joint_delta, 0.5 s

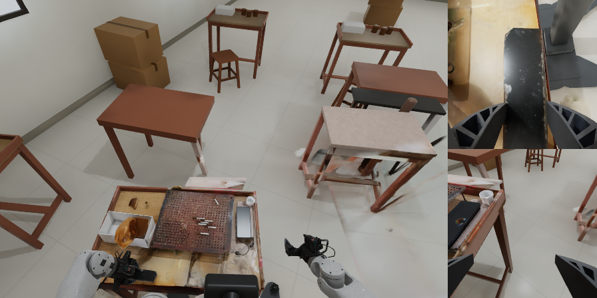R joints -6 21 -30 -133 73 8 -12, 359 -304 157, 78 23 -58, 26 -96 -3, 89. L joints 150 -30 -132 -106 4 -17 -70, 212 411 51, 9 -35 -93, -99 9 -13, 49. Camera -64 22 1205, 68 2 -74, 4 -100 2

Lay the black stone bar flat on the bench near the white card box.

R500500500500500500500499 L514528485564478450510457
